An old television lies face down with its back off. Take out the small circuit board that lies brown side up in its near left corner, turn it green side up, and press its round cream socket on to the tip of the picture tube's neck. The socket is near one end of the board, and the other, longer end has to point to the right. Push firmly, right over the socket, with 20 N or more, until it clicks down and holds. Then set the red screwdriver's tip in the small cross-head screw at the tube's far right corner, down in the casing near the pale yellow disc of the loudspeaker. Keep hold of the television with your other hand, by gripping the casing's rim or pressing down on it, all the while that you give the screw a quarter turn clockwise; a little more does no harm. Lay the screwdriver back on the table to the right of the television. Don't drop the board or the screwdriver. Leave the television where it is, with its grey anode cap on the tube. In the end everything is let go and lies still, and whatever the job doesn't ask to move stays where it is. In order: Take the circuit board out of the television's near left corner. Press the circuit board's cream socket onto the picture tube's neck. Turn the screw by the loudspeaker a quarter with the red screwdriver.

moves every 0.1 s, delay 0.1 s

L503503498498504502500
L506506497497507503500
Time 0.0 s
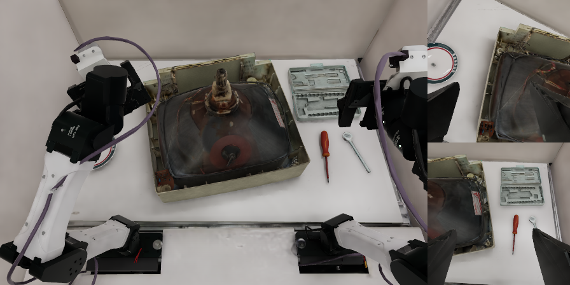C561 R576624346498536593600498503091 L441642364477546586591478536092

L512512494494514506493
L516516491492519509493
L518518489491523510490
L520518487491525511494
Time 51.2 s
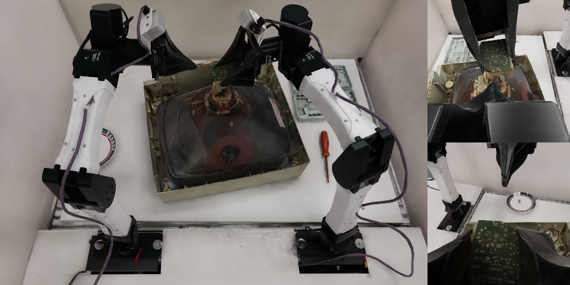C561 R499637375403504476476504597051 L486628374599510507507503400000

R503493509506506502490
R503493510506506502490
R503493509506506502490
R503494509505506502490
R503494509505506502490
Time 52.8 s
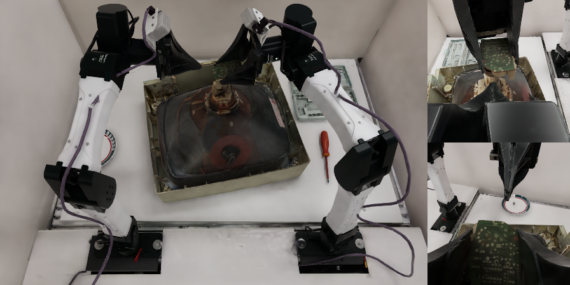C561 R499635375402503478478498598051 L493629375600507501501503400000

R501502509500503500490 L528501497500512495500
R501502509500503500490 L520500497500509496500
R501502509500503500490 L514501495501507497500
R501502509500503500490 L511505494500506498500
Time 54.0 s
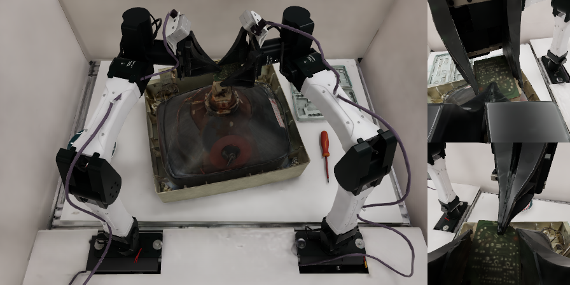C561 R499637375402504479479502598051 L501633376600502491491502400000

R497539512483503492490 L506542506479500506500
R497542513482503491490 L506544506477500507500
R497545513481503491490 L506547507476500507500
R497546514480503491490 L506549507475500507500
R497547514480503490490 L505550506474500507500
R496549514479503490490 L505552507473500508500
R496551515478504489490 L505554507473499508500
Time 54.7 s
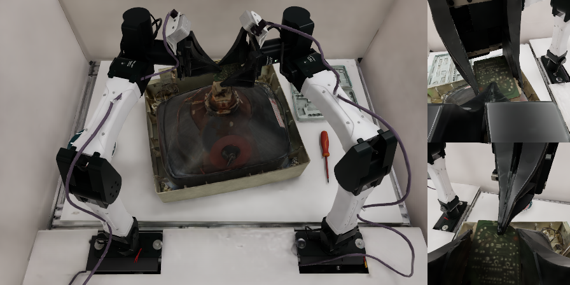C561 R499638375402504479479501598051 L501633376599501490490502401000

R496553515477504489490 L506556507471499508500
R497553515477504489490 L506556507471499508500
R497553515477504489490 L505556507472499508500
R496553515477504489490 L505556507472499509500
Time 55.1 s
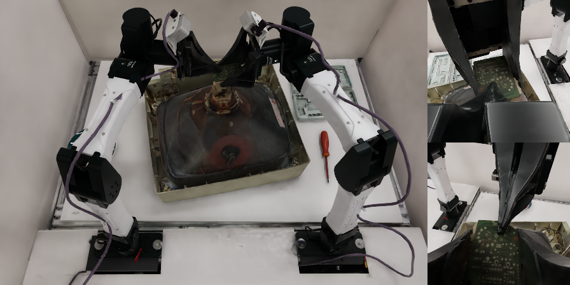C561 R499638375402504479479501598051 L501633376599501490490502401000

R496553515477504489490 L505556507472499509500
R496553515477504489490 L505556507471499509500
R496553515476504489490 L505556507471499509500
R496552515476504489490 L505556507471499509500
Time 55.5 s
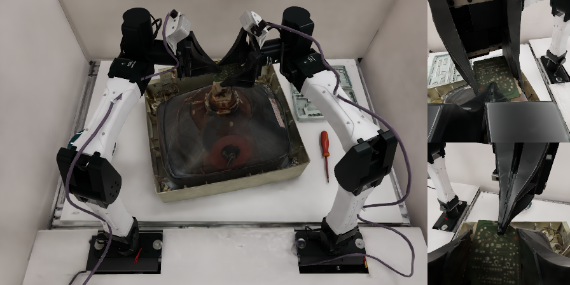C561 R499638375402504479479501598051 L501633376599501490490502401000

R496552515476504489490 L505556507471499509500
R497544513481503491490 L505540504479500506500
R497536511485502493490 L504525501487500504500
R498528509489502495490 L504517499490500503500
R499520507493501497490 L503509497494501502500
R499509503497500499490 L503501495498501501500
R500498500502499501490 L502493492502501499500
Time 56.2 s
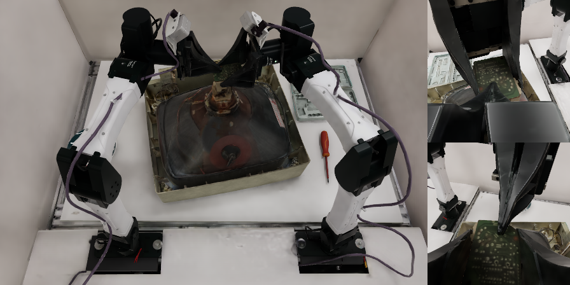C561 R500638375402504479479500598051 L501633376599501490490502401000

R501489497505499503490 L502487490505501499500
R502481494508498504490 L501481488508501498500
R503474491511498506490 L498474490504501499500
R504467488514497507490 L495469491499501500500
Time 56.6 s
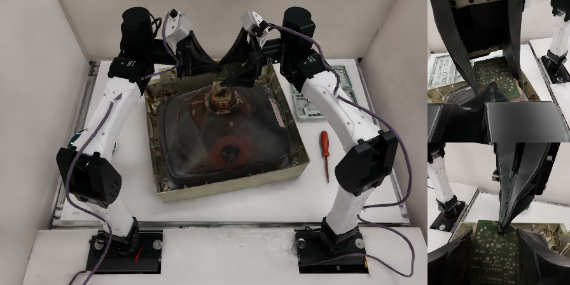C561 R500636375402503479479497598051 L501632376599501490490504401000

R504470489512497506490 L486473490
R503480489507496503490 L480487489496501501500
R501492493502497501490 L476502492494501502500
R498503490495494498490 L478503490495501501500
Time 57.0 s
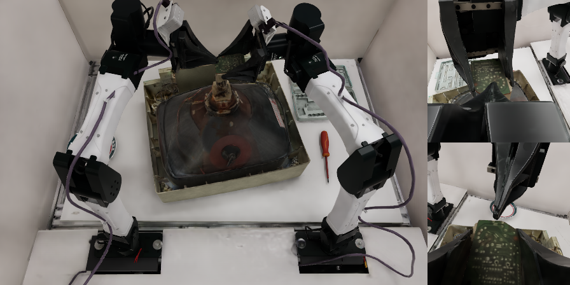C561 R501630377401500484485485598051 L497625376600501491491505401000

R496510487492493497490 L483500486497502501500
R496512486491492496490 L489497484499503500500
R495515486490491496490 L492495484500503500500
R495516486489491495490 L495493484
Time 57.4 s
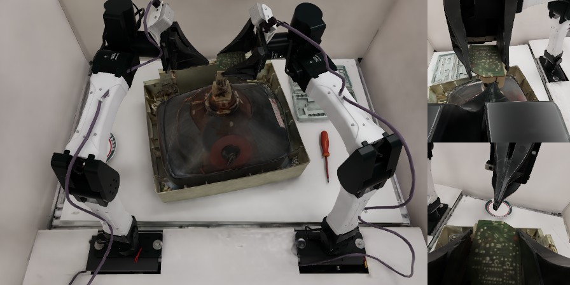C561 R501631378401500487487485598051 L493627376600501491491502400000

R495519486488491495490 L496493485
R495521487487491494490 L497492485
R495523488487491494490 L497491486
R495522487487490494490 L497491487
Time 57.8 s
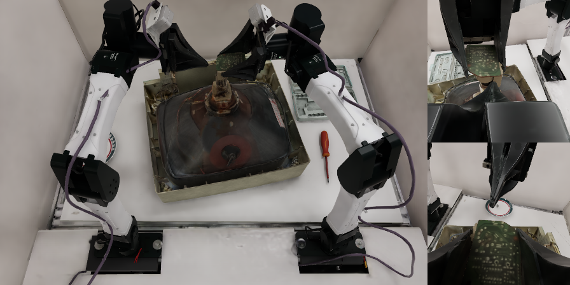C561 R501632378401501487487488598051 L493627374599501490490501401000

R495520487488490495490 L498493491
R495520487488490495490 L499497496
R495520487488490495490
R495520487488490495490 L500501503
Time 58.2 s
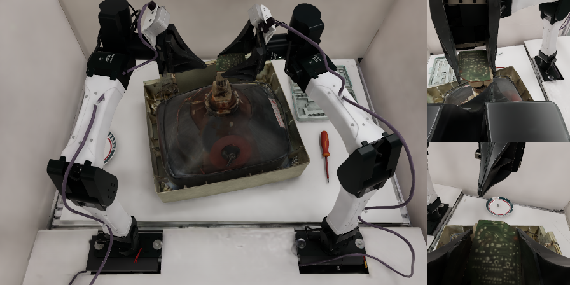C561 R501632378401501487487488598051 L492625371599501488488503401000

R495520487488490495490 L500501503
R495520488488491495490 L500501503
R496518489489491495490 L501501503
R496518489489491496490 L501501503
R496518489489491496490 L501501503
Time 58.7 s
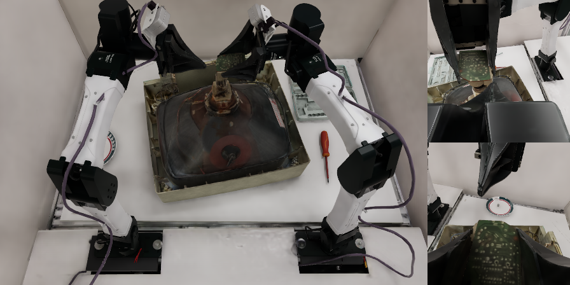C561 R501632378401501487487488598051 L492624371599501489488503401000

R496518489490492496490 L501502503
R497519489490492496490 L501503503
R497518490490492496490 L501503503
R497518490490492496490 L501503503
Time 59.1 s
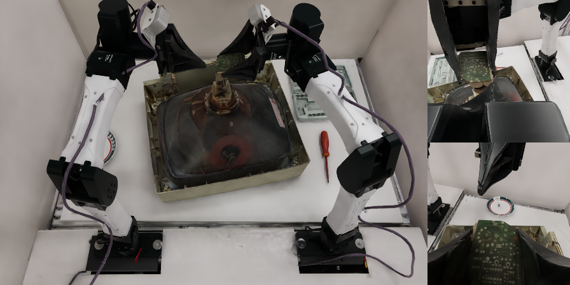C561 R501632378401501487487488598051 L492624371599501489489504401000

R497518490490492496490 L501502502
R497518490490492496490
R497518490490492496490
R497518490490492496490
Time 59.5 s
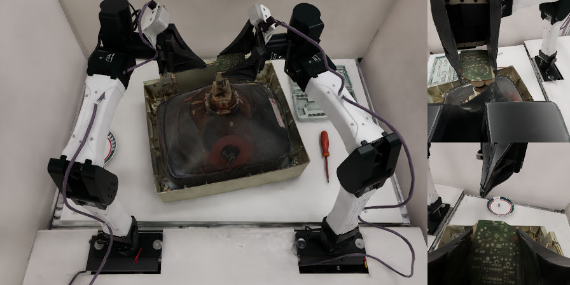C561 R501632378401501487487488598051 L492625372599501489488503401000

R497518490490492496490
R497515490490492496490
R497511491490492496490
R497506492490492496490
R498500493490493496490
R499494494491494496490
R500488495494496497490
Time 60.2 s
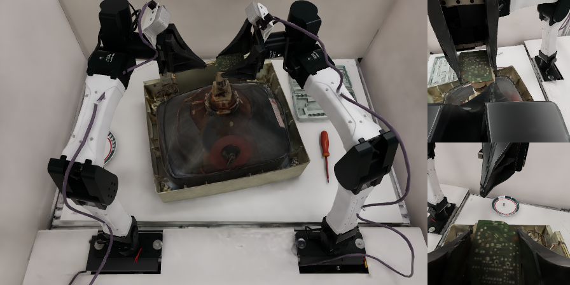C561 R501633378402503481481498598051 L492625372599501489489503401000

R500481496498497499490
R501476496
R501474495503498502490
R502473494505499502490
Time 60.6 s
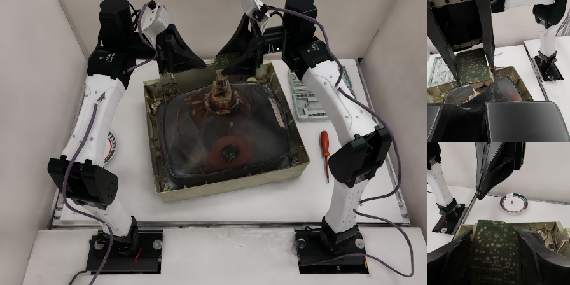C561 R500631380402504481481503598051 L492625372599501489489503401000

R503477493505499502490
R503480492505499502490
R502484493505499502490
R502485494506499503490
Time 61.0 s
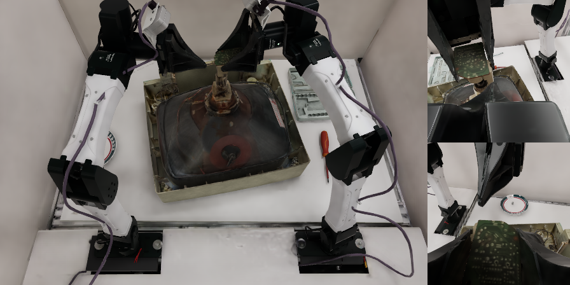C561 R500629379402504481481505598051 L492625372599501489489503401000

R502484494507499503490
R502484494507499503490
R502484494507499503490
R502485494506499503490
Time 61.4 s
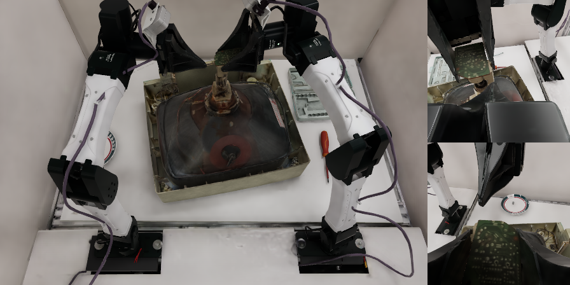C561 R500628379402504481481504598051 L492625372599501489489503401000

R501489495505499502490
R501492495504499502490
R502493495
R501495496
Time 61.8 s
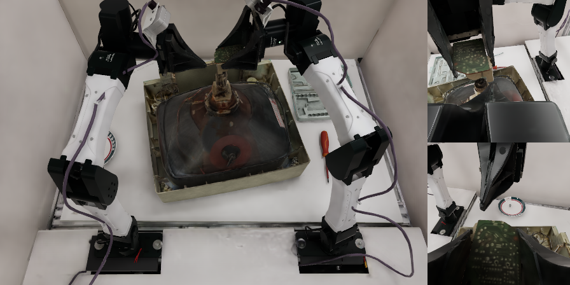C561 R500626379402503481481499598051 L492625372599501489489503401000

R502497495
R502498496
R501499496
R501501498
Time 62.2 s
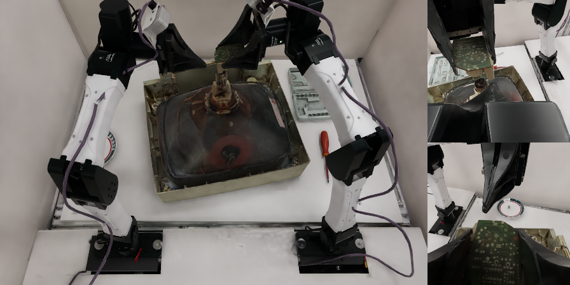C561 R501624378402502480480496598051 L492625372599501489489503401000

R500504501
R499506503497500499490
R499505503
R499504503
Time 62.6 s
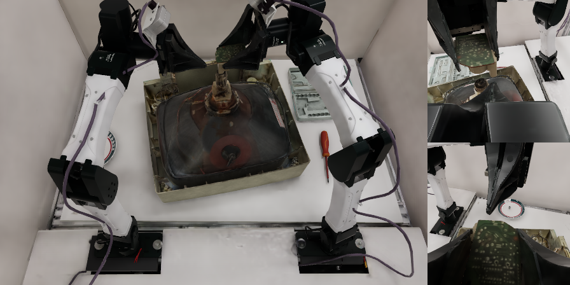C561 R501624377402502480480497598051 L492625372599501489489503401000

R499504503
R499504503
R499504503
R499504503
R499504503
R505504504499501499490
R511505505499502499490
R521506507499504498490
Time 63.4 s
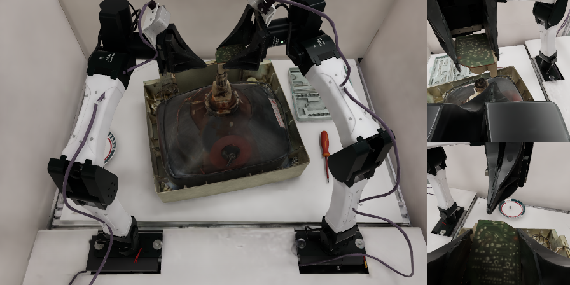C561 R501625377402503480480498598051 L492625372599501489489503401000

R527507507498505498490
R525501503500504499490
R523496497502503500490
R520491492504502500490
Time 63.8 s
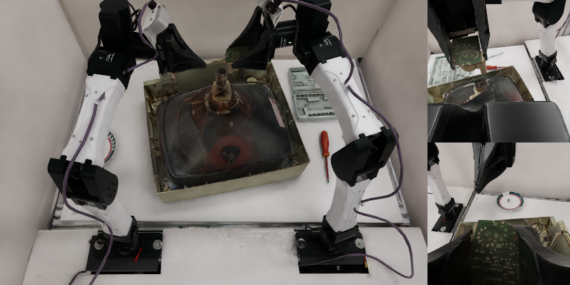C561 R508630383401504486486504599051 L492625372599501489489503401000

R519489490505501500490
R518489491505501500490
R516490492504501500490
R514490492504501501490
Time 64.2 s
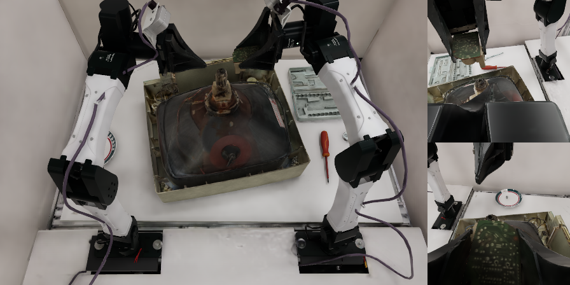C561 R512631383401505487488504599051 L492625372599501489489503401000

R513488491504501501490
R513488490505500501490
R514487492505501501490
R511489491505500501490
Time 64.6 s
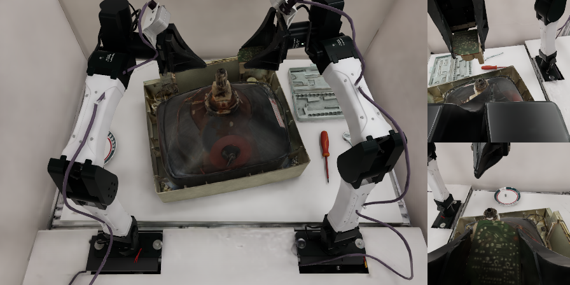C561 R515631383401505489489505599051 L492625372599501489489503401000

R508489490504500501490
R505489489504499501490
R504489489504499501490
R504489490504499501490
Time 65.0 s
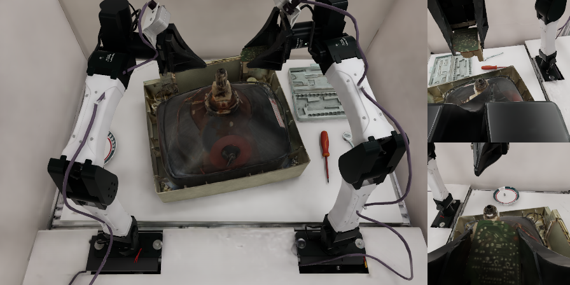C561 R516630383401505490490504599051 L492625372599501489489503401000

R504489491504499501490
R503490492504499500490
R503493494503499500490
R501496498
